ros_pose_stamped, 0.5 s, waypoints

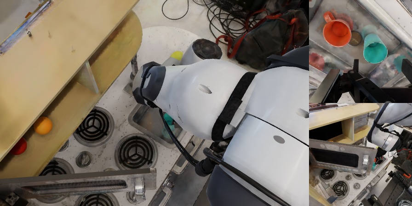R 532 -145 50, 10 10 -99, -66 75 1, 70. Camera 363 206 970, 23 -34 -91, -82 -57 0
pose: {position: {x: 0.5320, y: -0.1453, z: 0.0501}, orientation: {x: -0.353, y: 0.933, z: 0.027, w: 0.064}}
gripper: {position: 0.0700}

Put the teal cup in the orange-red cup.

pose: {position: {x: 0.5387, y: -0.1417, z: -0.0049}, orientation: {x: -0.352, y: 0.934, z: 0.025, w: 0.062}}
gripper: {position: 0.0693}
